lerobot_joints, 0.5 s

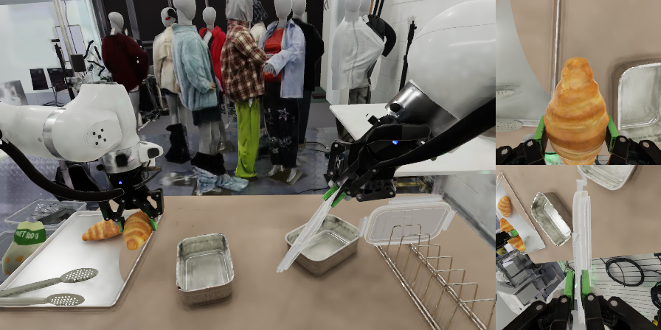R joints 14 -49 7 -152 41 121 33, 323 -166 275, 16 57 -80, -41 -70 -58, 6. L joints -17 -15 -3 -137 -1 123 -25, 433 261 135, 0 0 -100, 11 -99 0, 62. Camera -145 -41 554, 91 5 -41, 3 -100 -5
{"right_j1.pos": 14.3, "right_j2.pos": -48.6, "right_j3.pos": 7.2, "right_j4.pos": -151.9, "right_j5.pos": 40.6, "right_j6.pos": 120.9, "right_j7.pos": 32.5, "right_grip.pos": 7, "left_j1.pos": -16.6, "left_j2.pos": -14.7, "left_j3.pos": -2.6, "left_j4.pos": -136.9, "left_j5.pos": -0.6, "left_j6.pos": 122.6, "left_j7.pos": -25.1, "left_grip.pos": 77}

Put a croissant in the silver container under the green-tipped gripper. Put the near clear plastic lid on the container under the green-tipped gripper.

{"right_j1.pos": 18.8, "right_j2.pos": -41.1, "right_j3.pos": 5.7, "right_j4.pos": -148.5, "right_j5.pos": 44.3, "right_j6.pos": 123.4, "right_j7.pos": 24.0, "right_grip.pos": 0, "left_j1.pos": -19.6, "left_j2.pos": -11.1, "left_j3.pos": -8.7, "left_j4.pos": -132.2, "left_j5.pos": -1.7, "left_j6.pos": 121.2, "left_j7.pos": -39.3, "left_grip.pos": 28}
